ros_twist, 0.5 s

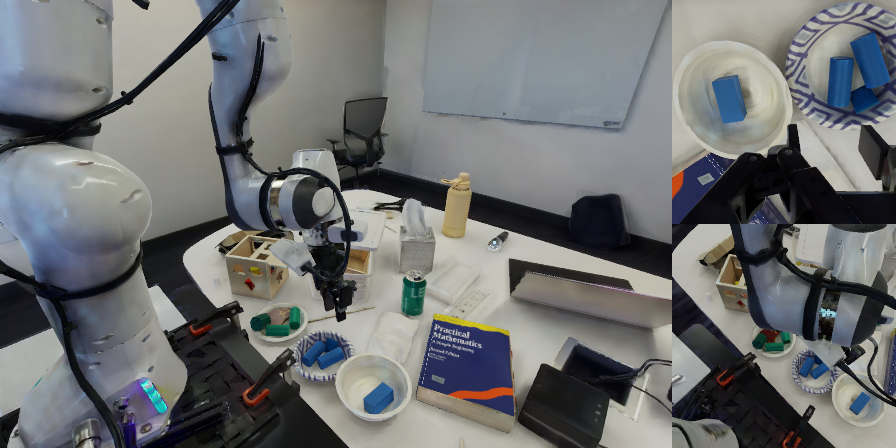R 365 -67 168, -4 -18 -98, 23 96 -18, 48. Camera -16 -470 649, 63 65 -44, 71 -70 -2

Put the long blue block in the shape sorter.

twist: {linear: {x: -0.013, y: -0.135, z: -0.047}, angular: {x: -0.05, y: 0.04, z: 0.27}}
gripper: {position: 0.047}
